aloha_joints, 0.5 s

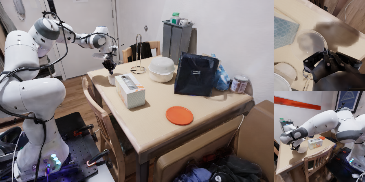R joints 80 63 -52 -78 42 116 1, 530 486 55, 5 -13 -99, -38 92 -13, 8. Camera 69 -610 698, 44 69 -57, 84 -54 0
[1.396, 1.094, -0.904, -1.358, 0.739, 2.025, 0.017, 0.09]

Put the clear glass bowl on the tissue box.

[1.438, 0.935, -1.011, -1.344, 0.656, 1.850, 0.013, 0.00]
